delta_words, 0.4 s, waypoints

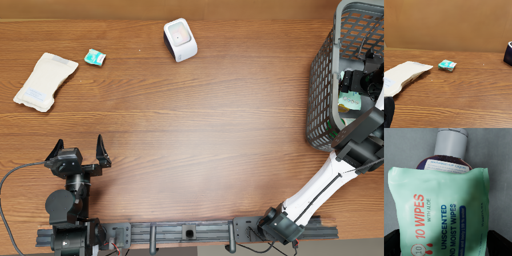R 555 815 395, 5 97 24, 98 0 -20, 73. L -270 712 182, -10 9 99, 99 -3 11, 98. Camera 903, 3 95 30, 100 -3 0

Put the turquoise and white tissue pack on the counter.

R left 1 down 8 near 3 tipnear 1 tipleft 1 close 20 L right 0
